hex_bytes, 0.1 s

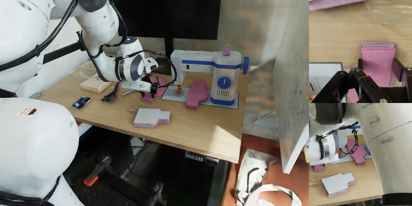R -98 585 844, 10 97 23, -94 1 34, 53. Camera 610, -7 60 80, 99 11 0

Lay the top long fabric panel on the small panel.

8008008007FC7F28069B5
